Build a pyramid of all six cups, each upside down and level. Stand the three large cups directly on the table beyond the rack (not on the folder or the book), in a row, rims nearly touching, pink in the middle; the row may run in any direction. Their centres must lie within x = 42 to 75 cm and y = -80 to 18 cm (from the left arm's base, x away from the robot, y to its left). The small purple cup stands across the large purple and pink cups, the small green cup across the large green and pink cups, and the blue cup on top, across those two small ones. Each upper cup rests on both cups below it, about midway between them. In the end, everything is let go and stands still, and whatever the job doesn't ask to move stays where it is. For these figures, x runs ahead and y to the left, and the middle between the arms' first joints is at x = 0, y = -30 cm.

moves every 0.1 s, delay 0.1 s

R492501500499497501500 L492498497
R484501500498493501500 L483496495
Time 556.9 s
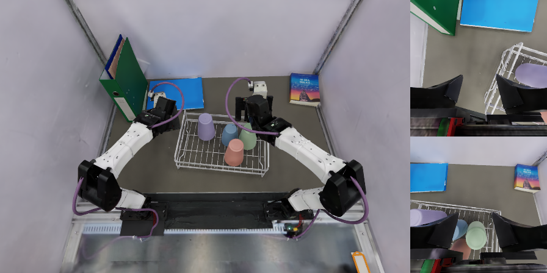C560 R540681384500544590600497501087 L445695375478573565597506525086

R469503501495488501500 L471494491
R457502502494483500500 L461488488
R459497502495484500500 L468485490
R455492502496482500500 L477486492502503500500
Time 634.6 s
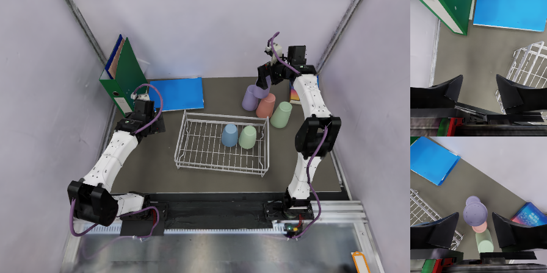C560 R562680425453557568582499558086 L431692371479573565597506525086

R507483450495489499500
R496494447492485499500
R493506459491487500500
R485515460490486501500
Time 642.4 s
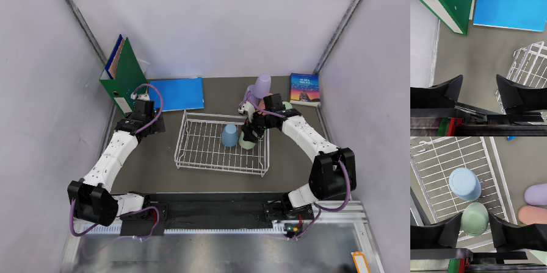C560 R537703369435571528541502591067 L431692371479573565597506525086

R503422502501510500490
R515429509498514500490
R528438518497518499490
R536458525495518498490
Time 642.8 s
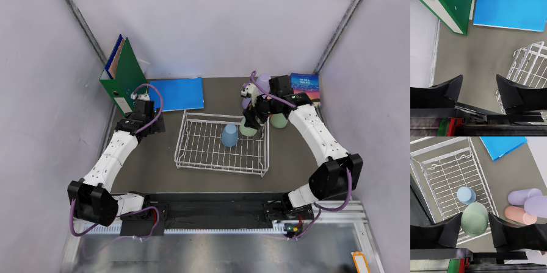C560 R537680374435567535546498589067 L431692371479573565597506525086

R541477528494517497490
R539487526494515497490
R528490516495511498490
R527487518498510498490
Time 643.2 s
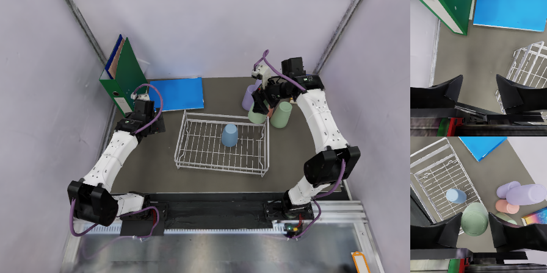C560 R547672384441569541558501581067 L431692371479573565597506525086

R529486521499511498490
R533486529500512498490
R529489523500511498490
R529493523500511498490
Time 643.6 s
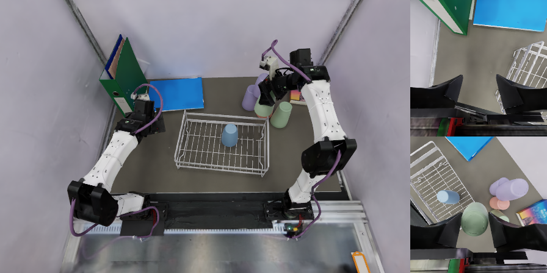C560 R555670393445570545565502576067 L431692371479573565597506525086

R529494523500511499490
R534492530501512499490
R528493524501511499490
R529497523500511499490
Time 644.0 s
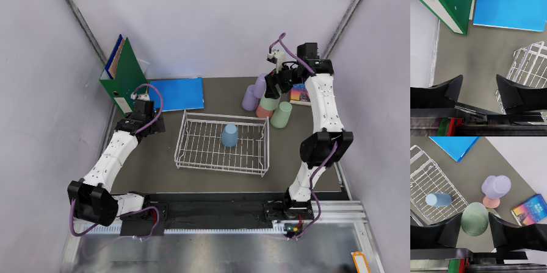C560 R563671401449570550571502571067 L431692371479573565597506525086

R527498522500511498490
R527496525501511498490
R527501523501511498490
R525504517500510498490
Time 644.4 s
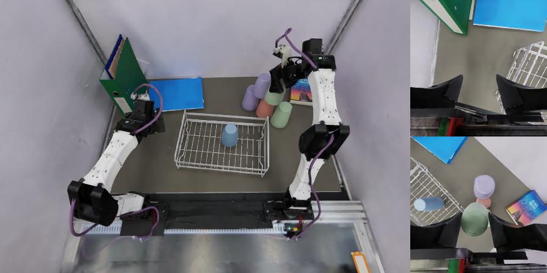C560 R569673409452570553575502566067 L431692371479573565597506525086

R521503513501509498490
R517498513503507498490
R514497512504506498490
R512498511504505498490
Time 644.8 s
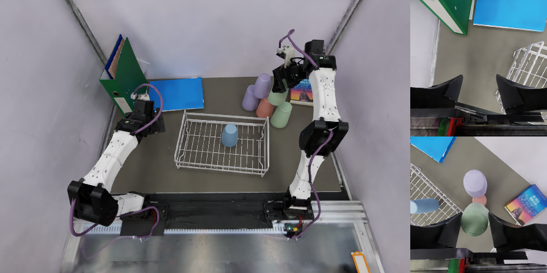C560 R573677412455572553578504562067 L431692371479573565597506525086

R511500509503505498490
R510504507502504498490
R509504505501504498490
R508503505502504498490
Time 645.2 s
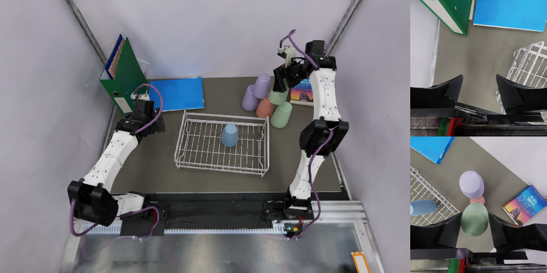C560 R575678413455571554579503561067 L431692371479573565597506525086

R508502505502504498490
R508502504502504498490
R508496503503504498490
R508493503504504498490
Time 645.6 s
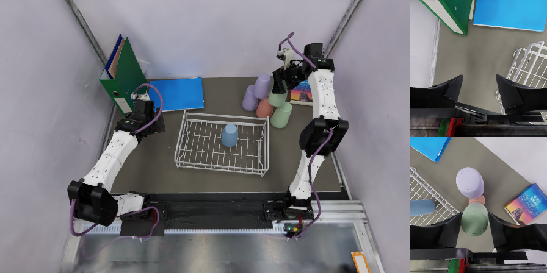C560 R575682414455572553579504561067 L431692371479573565597506525086

R508490502504504498490
R507488502504504498490
R507486501504504498490
R506486501504503498490
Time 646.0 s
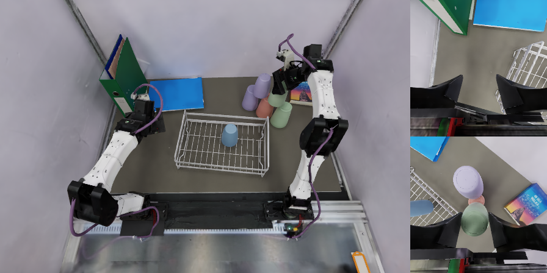C560 R575683414456572554580504561067 L431692371479573565597506525086

R505487500503503499490
R503488499503502499490
R501490499
R500493499
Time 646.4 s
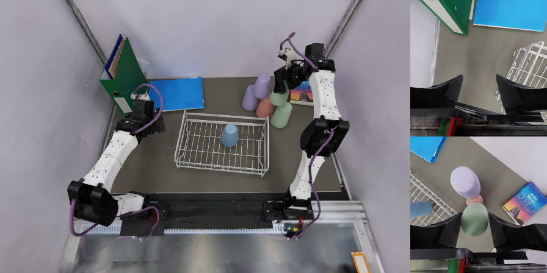C560 R577681414458571556581502558067 L431692371479573565597506525086

R499498500
R499502500
R499504500
R499503500
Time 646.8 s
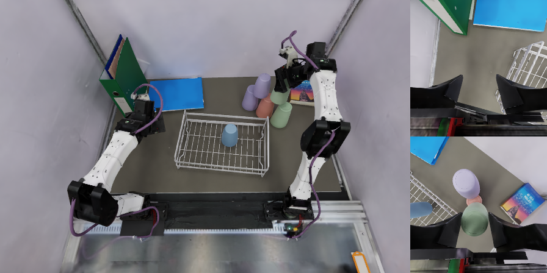C560 R577679414459570558582500558067 L431692371479573565597506525086

R499503500
R499503500
R499503500
R499503500
R499503500
R499503500
R500503500
R500503500
R500503500
R500503500
R500503500
R500507500
R499510500
R499512500
R500507501
R500501502
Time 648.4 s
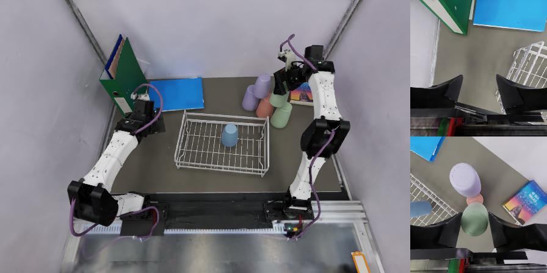C560 R577684414458572555581503558067 L431692371479573565597506525086

R500497502504500500490
R500496501504500500490
R500496499
R500497499
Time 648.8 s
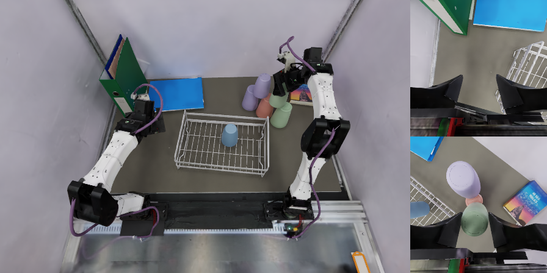C560 R577685414458571556581502558067 L431692371479573565597506525086

R499497499
R499497498501499500521
R499497498501499500521
R499497498501500500519
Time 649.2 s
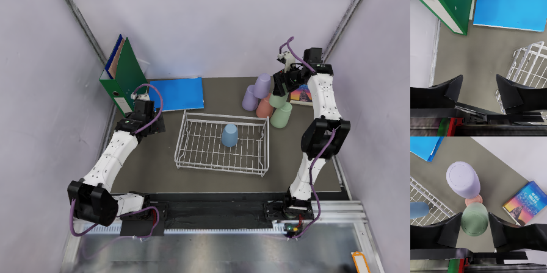C560 R577685414458571557582501558076 L431692371479573565597506525086

R499497498
R499496499
R500493500
R500492500
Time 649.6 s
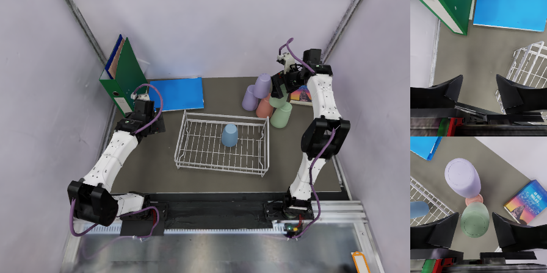C560 R577687414458572556581502558086 L431692371479573565597506525086

R504487494
R508484488
R512476475
R515469462499499501500
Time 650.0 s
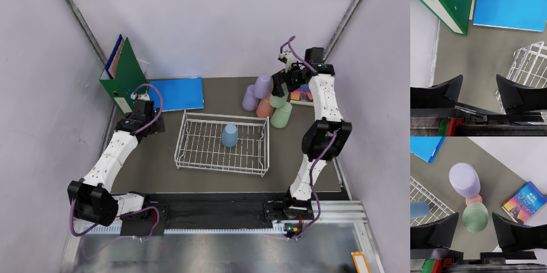C560 R578682413459570559582500557086 L431692371479573565597506525086

R499473457501498503500
R481479457502497505500
R465489461503496506500
R468494478503496505500
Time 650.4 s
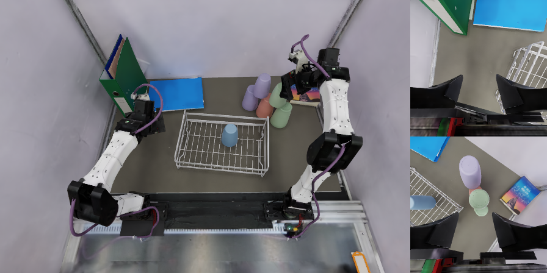C560 R580673400460568562583498555086 L431692371479573565597506525086

R463499489504496506500
R461504493504498507500
R454509490504498507500
R462504493504499506500
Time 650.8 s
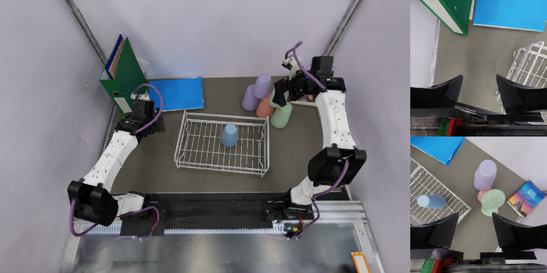C560 R570672393455563563581499558086 L431692371479573565597506525086

R464499497507501505500
R466501499508503505500
R460510496507503505500
R468508499505502504500
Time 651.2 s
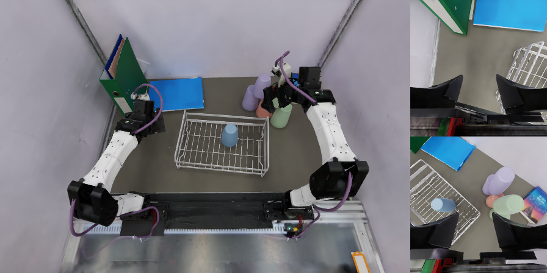C560 R557673388450557566580500560086 L431692371479573565597506525086

R469506501506503504500
R469507503507504505500
R461514497507504505500
R468510499506503504500
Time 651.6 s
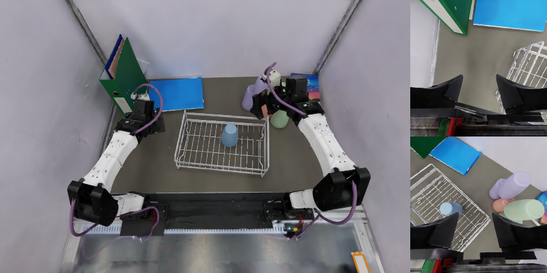C560 R546676384448552568579500561086 L431692371479573565597506525086

R470508501508504505500
R470508503509505505500
R464515498508504505500
R469511500507504505500
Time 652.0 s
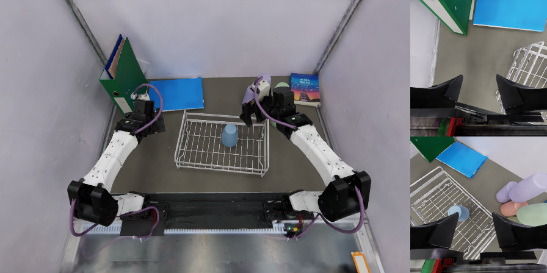C560 R536680380445546570579500562086 L431692371479573565597506525086

R473509502507505505500
R478508503507506505500
R477509501507505504500
R479509500506504504500
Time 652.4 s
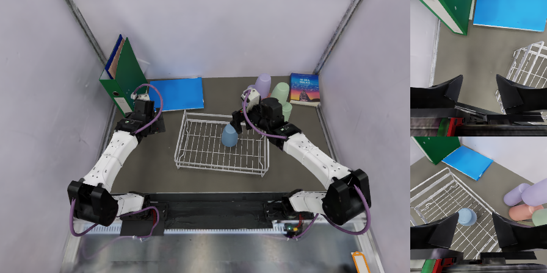C560 R527685377443541572578500562086 L431692371479573565597506525086

R484506503506504503500
R488505504505505503500
R490504504503504502500
R491505503502504501500
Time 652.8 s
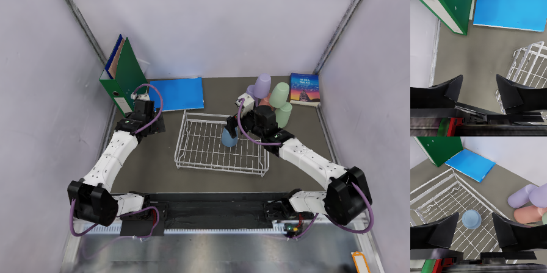C560 R522688375443536574579499562086 L431692371479573565597506525086

R491507502501503501500
R492510501501503500500
R492512501
R492511502
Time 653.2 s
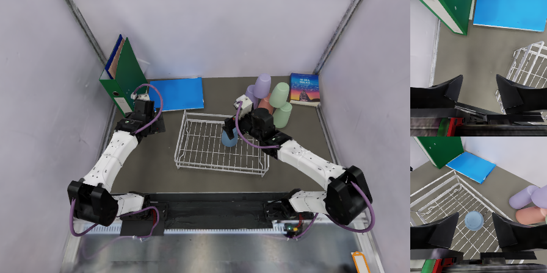C560 R519688374443534575579499561086 L431692371479573565597506525086

R494508503
R496508504
R497509504499503499500
R497510504498502499500
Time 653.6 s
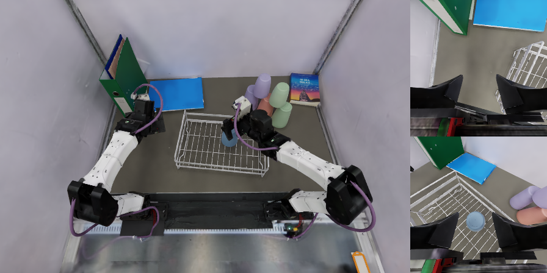C560 R518688373443533575579499561086 L431692371479573565597506525086

R497510504
R498510504
R498509503
R499504501
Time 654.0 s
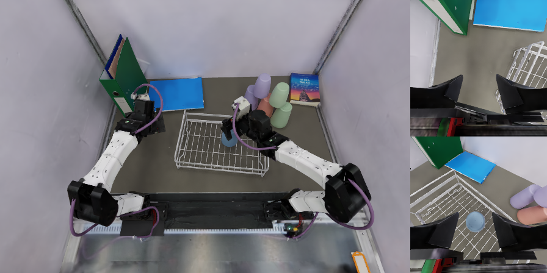C560 R518690374444535576580499560086 L431692371479573565597506525086

hold
hold
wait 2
R499507501
R499514501
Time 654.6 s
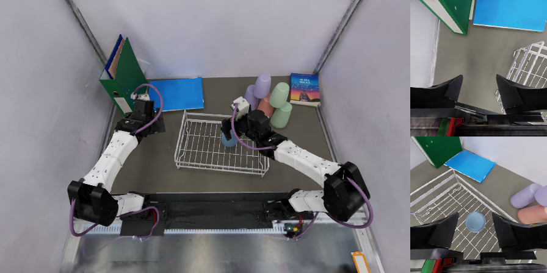C560 R518691374445535576581499559086 L431692371479573565597506525086

R499523501
R499527500
R499522501
R498514502
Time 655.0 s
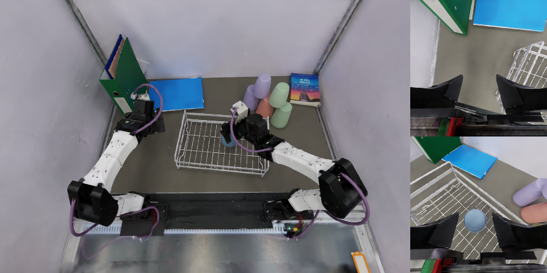C560 R518698374445537575581499559086 L431692371479573565597506525086

R498509503503500502500
R498507503503500502500
R499508502
R499505502
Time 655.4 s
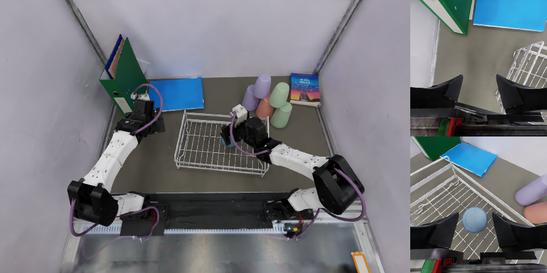C560 R518702374445536575581499559086 L431692371479573565597506525086

R499504501
R500505501
R500508501
R500508500
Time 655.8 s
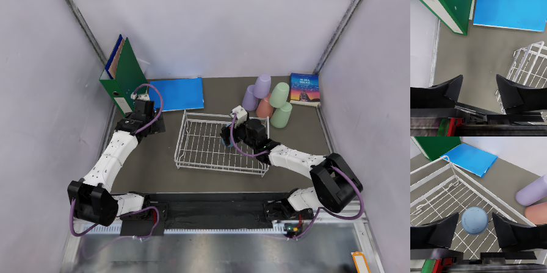C560 R517704374445534576581499559086 L431692371479573565597506525086

R500505500
hold
hold
hold
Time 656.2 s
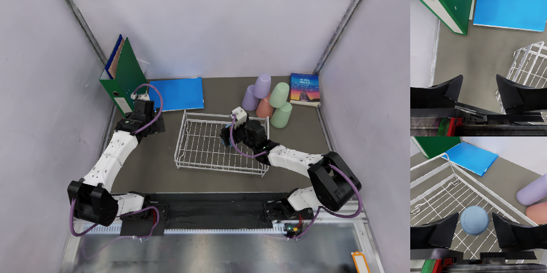C560 R517705374445534576581499559086 L431692371479573565597506525086

hold
hold
R500501500499500499460
R500501500499500499460
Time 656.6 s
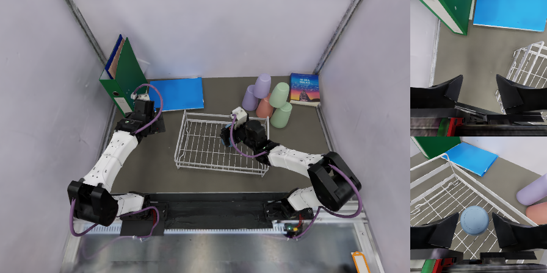C560 R517705374445534576581499559081 L431692371479573565597506525086

R500500500500500499466
R500500500500500499475
R500500500500500499475
R500501500500500499475
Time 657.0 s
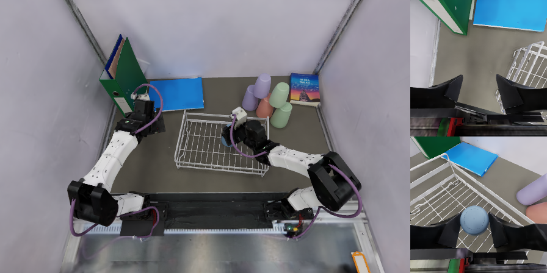C560 R517705374445534576581499559067 L431692371479573565597506525086

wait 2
R500493500
R500485500
R502467502
R504449504
R511429511
R519417517503500502490
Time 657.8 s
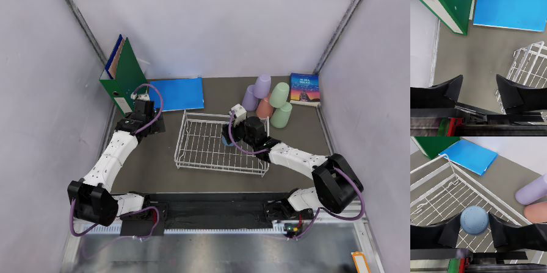C560 R517700375446537575581499559067 L431692371479573565597506525086

R529421522
R535431524
R536440523498496499490
R535445524498495499490
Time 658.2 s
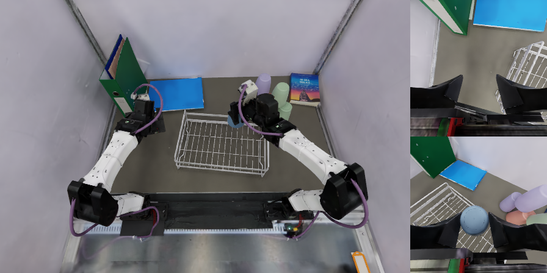C560 R526675385449532580584499555067 L431692371479573565597506525086

R535452527497494499490
R536458528497493499490
R538460530497493499490
R539459530498493499490
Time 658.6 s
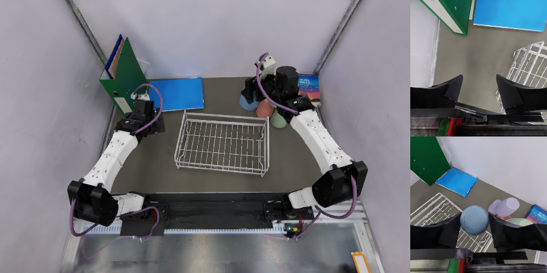C560 R539659397450533580585499553067 L431692371479573565597506525086

R534465526499493500490
R530472521499492500490
R525479516498492500490
R524481517499493500490
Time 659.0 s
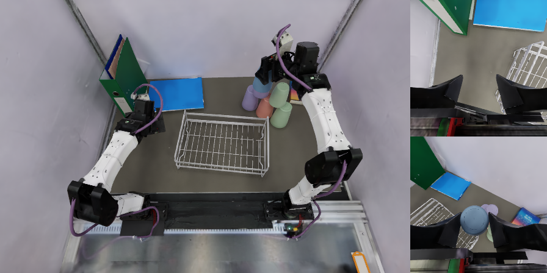C560 R552648409450534580585499553067 L431692371479573565597506525086

R526481518500494501490
R518486510500494501490
R518490509500494501490
R517493509500494501490
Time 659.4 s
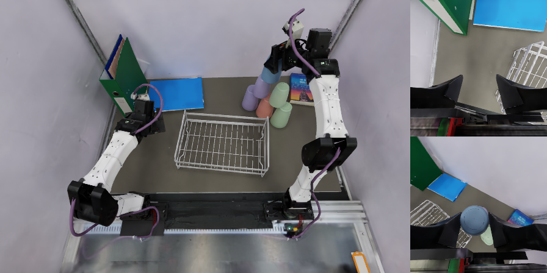C560 R560645417450535579584500554067 L431692371479573565597506525086

R514492507501494501490
R513498507501495501490
R512504503501496501490
R510503503502496501490
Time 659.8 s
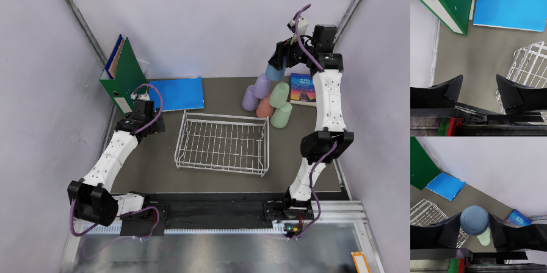C560 R565646421449537578584501555067 L431692371479573565597506525086

R508500503503496501490
R506503503503496501490
R504506503503496501490
R503507503503496501490
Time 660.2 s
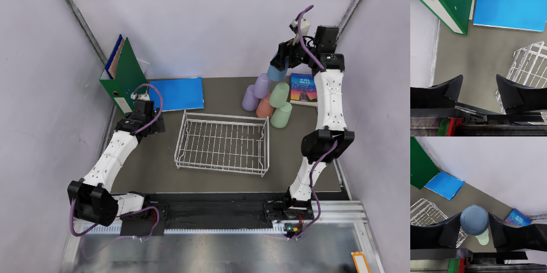C560 R567648421449537577584502555067 L431692371479573565597506525086

R503503501504496501490
R503497500506496501490
R502495499507496501490
R502490497507496501490
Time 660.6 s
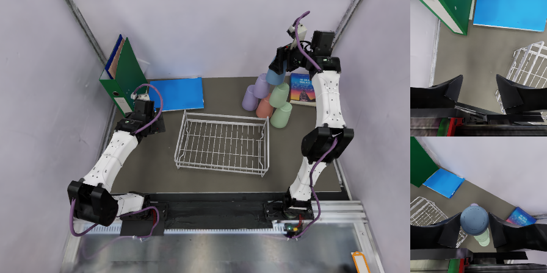C560 R567655423448540576583504555067 L431692371479573565597506525086

R502483495508497500490
R501475494509497500490
R501475494509497500490
R501476493508497500490
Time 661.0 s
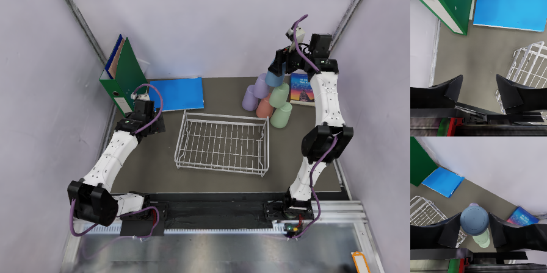C560 R567658424448540575583504555067 L431692371479573565597506525086

R501476493508497500490
R501478493507497501490
R501483494505497501490
R500492497503498501490
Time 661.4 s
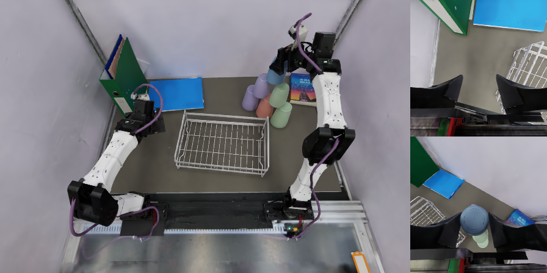C560 R568652422447535577582501557067 L431692371479573565597506525086

hold
R499506502
R500506502
R500505502
